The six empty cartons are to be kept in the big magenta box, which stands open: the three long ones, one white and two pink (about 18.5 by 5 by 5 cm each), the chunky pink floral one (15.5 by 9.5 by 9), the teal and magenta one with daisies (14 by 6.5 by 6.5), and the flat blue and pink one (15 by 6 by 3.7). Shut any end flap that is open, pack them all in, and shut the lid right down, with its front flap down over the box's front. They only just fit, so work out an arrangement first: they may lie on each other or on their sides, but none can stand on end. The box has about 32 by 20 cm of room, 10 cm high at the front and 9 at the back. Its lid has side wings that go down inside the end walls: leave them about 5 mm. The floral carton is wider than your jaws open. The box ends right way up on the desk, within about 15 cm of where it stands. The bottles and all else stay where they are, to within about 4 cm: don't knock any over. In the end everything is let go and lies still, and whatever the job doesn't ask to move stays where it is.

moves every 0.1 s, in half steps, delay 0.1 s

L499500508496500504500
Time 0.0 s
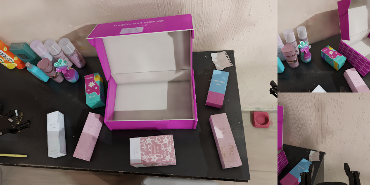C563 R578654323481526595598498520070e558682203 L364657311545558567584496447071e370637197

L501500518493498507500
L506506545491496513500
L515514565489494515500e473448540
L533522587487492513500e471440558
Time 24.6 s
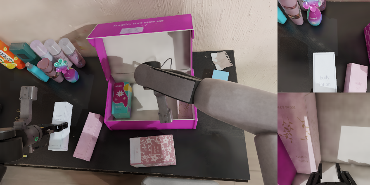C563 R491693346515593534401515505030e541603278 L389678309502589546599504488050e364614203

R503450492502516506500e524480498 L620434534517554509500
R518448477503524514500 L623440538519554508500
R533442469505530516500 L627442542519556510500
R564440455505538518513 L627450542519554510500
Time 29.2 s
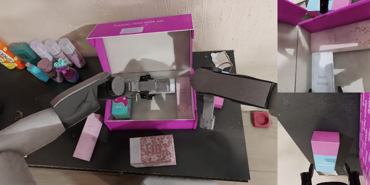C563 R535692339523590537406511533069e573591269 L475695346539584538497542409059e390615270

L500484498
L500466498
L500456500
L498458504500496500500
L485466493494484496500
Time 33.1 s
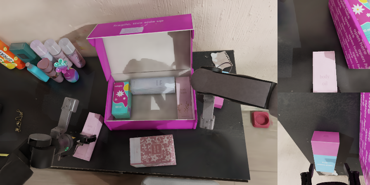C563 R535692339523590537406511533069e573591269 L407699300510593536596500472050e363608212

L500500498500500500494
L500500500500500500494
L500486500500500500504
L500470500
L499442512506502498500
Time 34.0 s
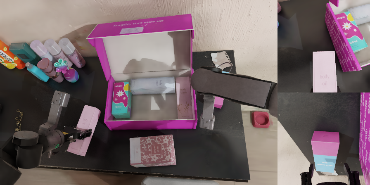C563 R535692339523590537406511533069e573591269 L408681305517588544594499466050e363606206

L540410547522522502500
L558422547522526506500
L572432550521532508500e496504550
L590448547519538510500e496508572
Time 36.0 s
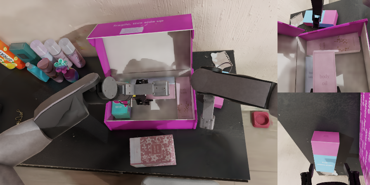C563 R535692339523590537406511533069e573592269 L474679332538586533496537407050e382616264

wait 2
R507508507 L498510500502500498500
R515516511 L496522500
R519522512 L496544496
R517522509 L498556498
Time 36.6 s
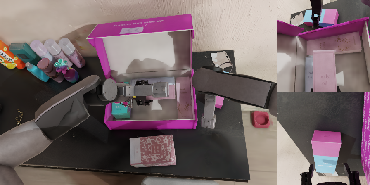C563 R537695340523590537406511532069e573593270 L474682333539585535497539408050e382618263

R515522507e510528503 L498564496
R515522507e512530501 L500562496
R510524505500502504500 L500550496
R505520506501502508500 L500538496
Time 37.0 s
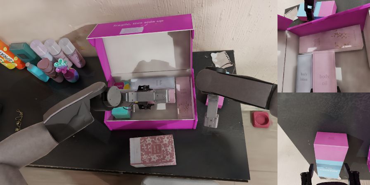C563 R540699342522590537406510532069e575597270 L474693333539586534497538408050e383621263

R503518510505502514500 L500520498
R501516512507502517500 L500508498
R502512504503500510500e525522490 L502502498502500500514
R500506500e514518495 L502500498502500500510
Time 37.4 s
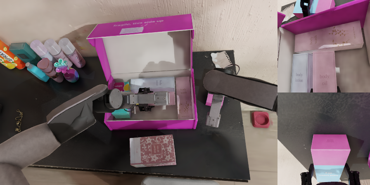C563 R540702344514590540405501533069e578600268 L474696333539585535497539408052e383622263

R500504498500500502482 L504496496500502500507
R500502500500500500482 L506492500
R500502502500500500487 L506490502
R500502502500500500493 L506490502
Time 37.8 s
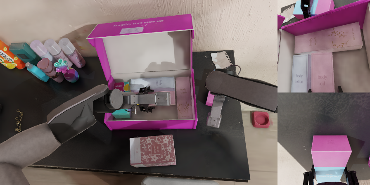C563 R540702343514591540405500533058e580602268 L475695333539586534496539408060e384622264

R500502500500500500493 L503494508
R498500500500500500493 L503496514
L502498522
L502498524
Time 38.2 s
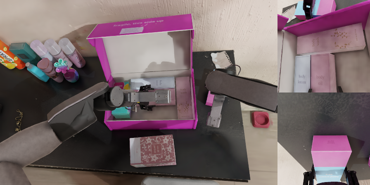C563 R540702344514591540405500533058e580602268 L475694335539586534496538408060e385622265

L502498522
L502498520
L501498512
L502498506
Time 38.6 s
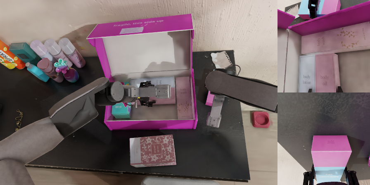C563 R540702344514591540405500533058e580602268 L475694338539586534496538408060e386622266

hold
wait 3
R500486500 L500490496
R500472498 L501482492
R499452488500490504490 L499468492
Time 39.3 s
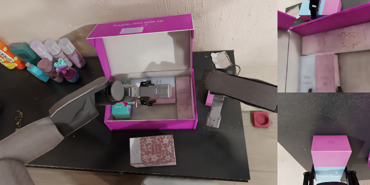C563 R539701343514591539405500533058e582600266 L476693338539585534496539408060e386621266

R500442476499480508490 L496460494
R494426451503466512490 L491454489496498496500
R488414429505456516504 L485454481493498493500
R475412416505450516500e588480407 L469450461485496487500
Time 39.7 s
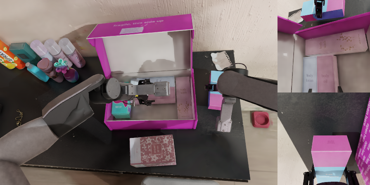C563 R537688333497591540401492509058e591595257 L474685335541586532497536407060e382618263

R466412419507448515490e575494412 L458446442479496482500
R451422434509446513490 L446452425477496482490
R448432452509448509504 L441458413477496482490
R440446471509450507500 L438474403477496482486
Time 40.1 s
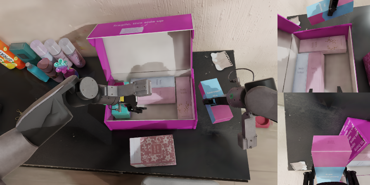C563 R527674318474589538406485470058e602592245 L465675320551584518503520402052e373615250

R435452485510452505490 L438486399479498484491
R428464498510450503490 L440508397481498488488
R421470512510448501504e470506544 L444518399483498491492
R411484531508446497500e448508568 L452536400485500493495
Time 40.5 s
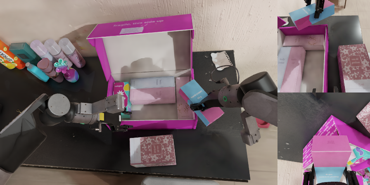C563 R513666317459585531424486437058e598592249 L454675300559580508504507400037e365612231

R400492544508442495490 L457546406488500495500
R393508562509440493490 L467556417490500497500
R392518574509440491504 L476560430492498499500
R404534577507446489500 L488550451
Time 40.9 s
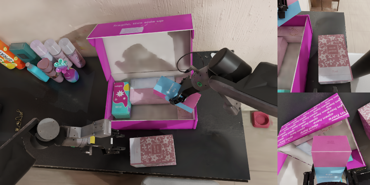C563 R492667328451586517458494409058e581593264 L447684285561579504504501400037e363610218

R418544576505452486490 L497538468
R443550562505460486490 L499520484
R458550549505466488504 L499508490
R479544530503476490500
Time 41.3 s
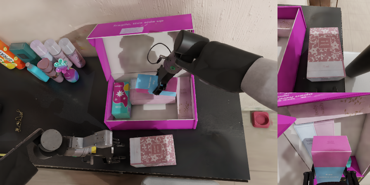C563 R478676339455589505488499401058e557595275 L447689281561579503505500400037e363609215

R491540517501482492490
R499522508500492496490
R504508506
R506498504502500498504
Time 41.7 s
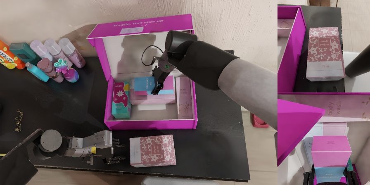C563 R477681341457590502496500400058e548599277 L447689280561579503505500400037e363609215

R504498504
R504498504500500498490
R504498504
R504498502e506506500
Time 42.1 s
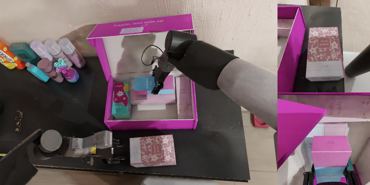C563 R477681342458591502496500400058e548599277 L447689280561579503505500400037e363609215

R502500500500500500504e508506501
hold
R500500500500500500490
hold
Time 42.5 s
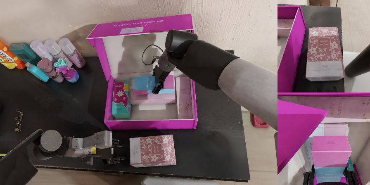C563 R477681342458591502496500400058e548600277 L447689280561579503505500400037e363609215

hold
R500500500500500500504
hold
R500500500500500500490
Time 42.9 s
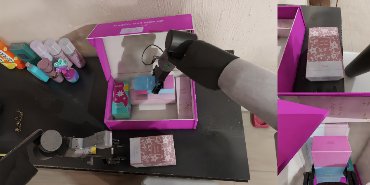C563 R477681342458591502496500400058e548600277 L447689280561579503505500400037e363609215

hold
hold
R504508498500502498504
R506516495500502496500
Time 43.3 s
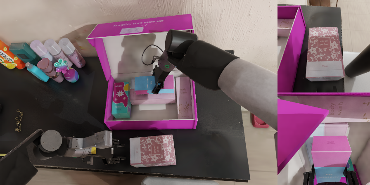C563 R477681342458591502496500400058e548600277 L447689280561579503505500400037e363609215

R504526494500500496490
R504532498
R502530500
R500524500502500500504
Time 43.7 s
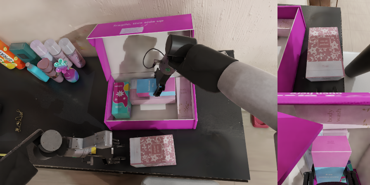C563 R478686341460592502495500400058e549602277 L447689280561579503505500400037e363609215

R498514500
R498508498500500500490
R500502502500500500514e506514500
R500502502500500500509e506514500
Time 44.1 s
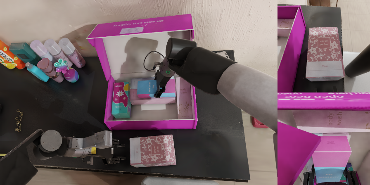C563 R478688341461592503496501400060e549603278 L447689280561579503505500400037e363609215

R498500500500500502507
hold
hold
hold
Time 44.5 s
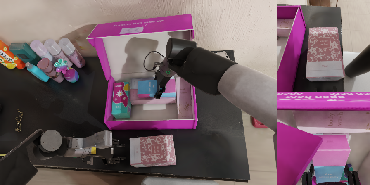C563 R478688341460592503495501400066e549604278 L447689280561579503505500400037e363609215

hold
hold
hold
R500484498
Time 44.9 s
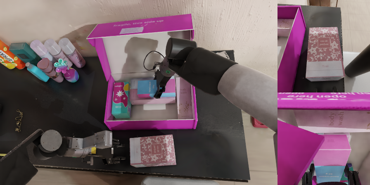C563 R478688341460592503496501400066e549604278 L447689280561579503505500400037e363609215

R500468498
R498458502
R498460502500502502500
R502468494497516508500
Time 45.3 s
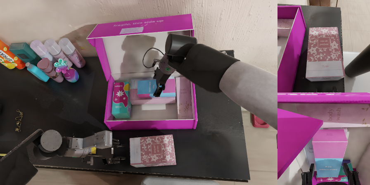C563 R478682341460592503495501400066e553602277 L447689280561579503505500400037e363609215

R507476487497526514500
R523474464492540521500
R533466442486550529500
R544464421473556532493
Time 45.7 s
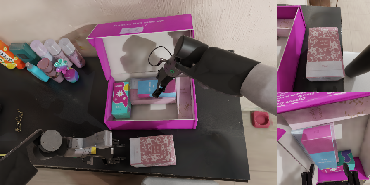C563 R481676335449585511467493406066e568603272 L447689280561579503505500400037e363609215

R549466410465558533493
R549474412461554531488
R547480417458550527492
R544488423454550522489
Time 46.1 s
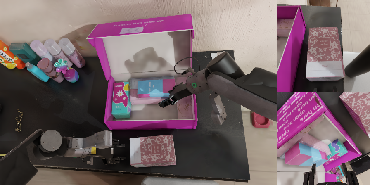C563 R490670318436576512439459433054e592610260 L447689280561579503505500400037e363609215

R544492427452550520493
R540498433449550516490
R539504435445550514493
R535508441443550511491
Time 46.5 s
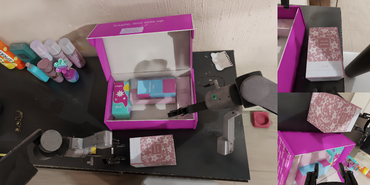C563 R497668304430571508430432479043e603611247 L447689280561579503505500400037e363609215

R533512444443550509494
R526516450443552505494e526510454
R522520454442552501500e521516460
R514526455442550501500
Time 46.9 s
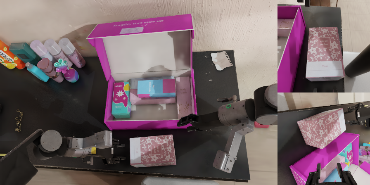C563 R502671293429570506436432536036e609611238 L447689280561579503505500400037e363609215

R511528459442550499500
R507534462442552497500
R501538468442552495500
R494544469443550491500
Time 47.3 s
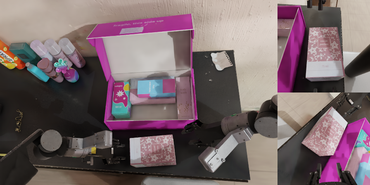C563 R504677287431572503459458581035e610614236 L447689280561579503505500400037e363609215

R488548473445550490500
R480544480453544490500e486526527
R475542484461538491500e481530531
R477532492472526494500
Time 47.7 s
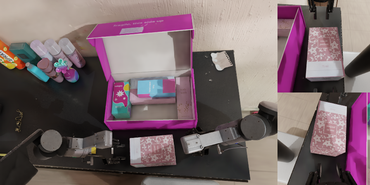C563 R501686283437577499489492599035e608616239 L447689280561579503505500400037e363609215

R482524495480516494500
R490512501492510497500
R496504502
hold
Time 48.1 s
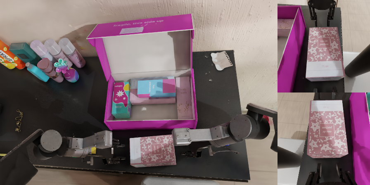C563 R499689283438579498496500600035e606619242 L447689280561579503505500400037e363609215

hold
hold
R490506501 L512506503
R480512502 L522512504
R476510500 L528510500
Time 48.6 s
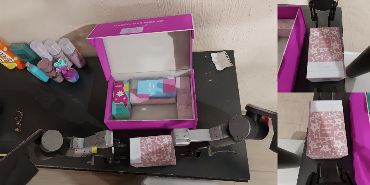C563 R497690283438579498496500600035e605619243 L449690281561579503505500400037e363609217

R478506500 L526506498
R480502500 L522502500
R482502501 L520502500
R488500501 L512500499
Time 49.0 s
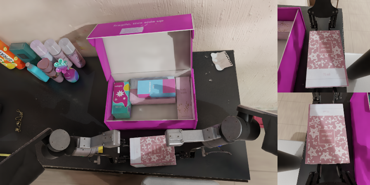C563 R494691283439579498497500600035e603621246 L452691281561579503505500400037e363611220

R490498499 L510498497
R492482497 L510482497
R492466497 L510466497
R492438499 L510438497
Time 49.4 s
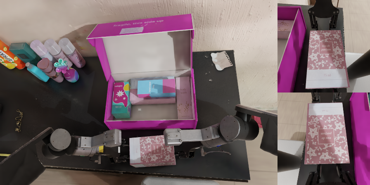C563 R493689283439579498497501600035e603619247 L452689281560580503506499400037e363610219

R492418499 L510418499
R492400503 L510400503
R492390505e502480500 L510392505
R493398515e498484506 L511400515504504498500
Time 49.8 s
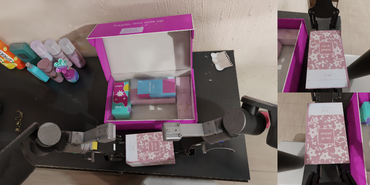C563 R494672283440580497497501600035e604615247 L452672281560580502506498400037e363609217

R492412523 L510412525504504498500
R493432540502500502500 L511430541502506498500
R492442550 L510442553502506496500
R491458565502504502500 L508460571502506496500
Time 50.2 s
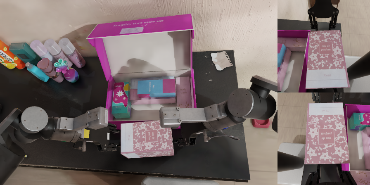C563 R494659290439579498498501600035e602611249 L452658289561580502504499400037e364610223

R492468578 L507472583502508498500
R493482588502504502500 L510482595500508498500
R492492598502504502500e460506543 L512488603500508498500
R493498584500504500500e461510539 L511496589500508498500e533518585
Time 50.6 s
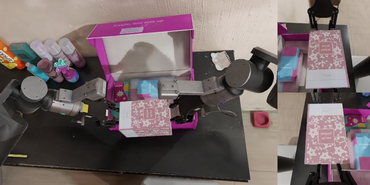C563 R494655308439579501501500600035e596610256 L452655308561579500500500400036e367612238

R491498567 L510498573500506498500e533514569
R492508550500502502500 L510510551
R491518535 L509518539
R492528519 L510524521
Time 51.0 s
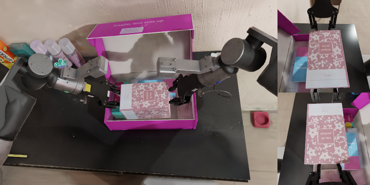C563 R493657319439579502504500600035e591611261 L452657320561579499498501400036e372614249

R493530511 L511528511
R492518503 L510516503
R492504499 L508504497e504490506
R492498497 L510496497e502488506
